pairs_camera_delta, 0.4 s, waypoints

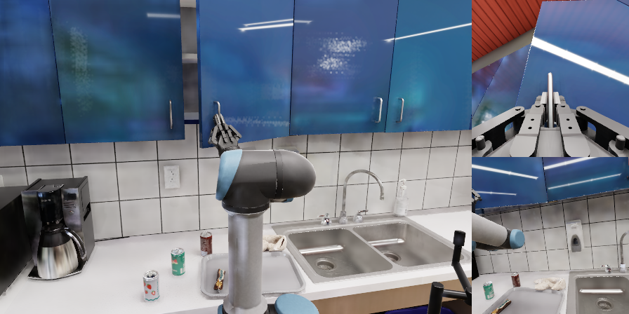R -58 -125 1087, -32 -93 18, 77 -14 62, 8. Camera 784, 0 -98 -22

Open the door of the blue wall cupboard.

position x=+24 y=+6 z=-23 rotation rx=-0.6 ry=-4.6 rz=-1.2 grip=-8
